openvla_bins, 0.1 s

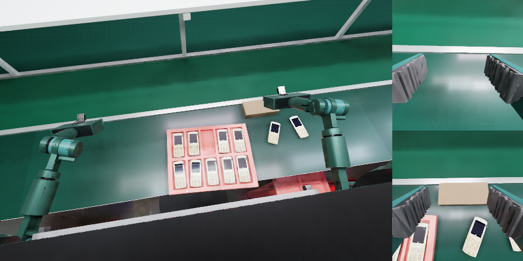R 356 -152 869, -7 -27 96, 99 -13 4, 66. L -467 -35 843, -8 -27 96, 99 -14 5, 69. Base. Head -8 66. Camera 967, 0 -40 -91

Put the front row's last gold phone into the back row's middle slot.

120 147 120 115 130 128 207 148 139 124 117 130 128 215 128 128 128 128 128
